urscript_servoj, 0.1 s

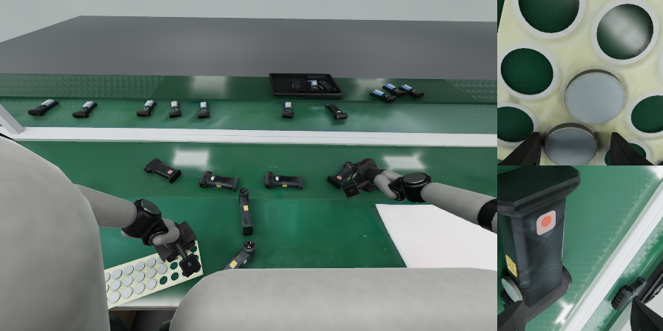R joints -22 59 -41 -82 -54 -5 -6, 575 -350 86, 75 14 -64, 50 51 70, 53. L joints -64 53 -113 -93 -29 1 -29, 308 259 13, 0 0 -100, -64 77 0, 36. Torso joints 640. Base. Camera 67 62 649, 69 -1 -72, -1 -100 1
servoj([-0.3863, 1.0336, -0.7169, -1.4383, -0.9424, -0.0892, -0.0961]) # right
rq_move(103) # right
servoj([-1.1148, 0.9305, -1.9688, -1.6197, -0.5144, 0.0136, -0.5095]) # left
rq_move(152) # left
set_torso([0.640])
set_base([0.000, 0.000, 0.0000])

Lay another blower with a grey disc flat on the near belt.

servoj([-0.3842, 1.1232, -0.8199, -1.6342, -0.9170, 0.0552, -0.1767]) # right
rq_move(176) # left
set_base([0.000, 0.000, 0.0003])
